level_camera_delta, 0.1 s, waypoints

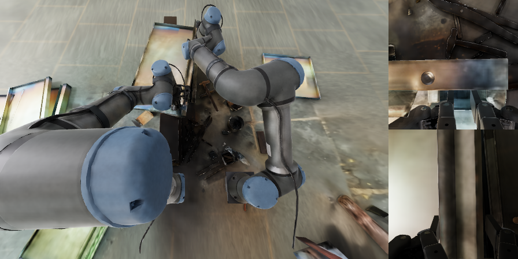R -7 659 797, -33 90 28, 92 38 -12, 56. L -89 699 395, 15 99 -2, -14 0 -99, 21. Camera 948, 1 94 33, 100 -1 0

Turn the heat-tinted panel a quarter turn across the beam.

R501506494498501499499 L485501496500501500501
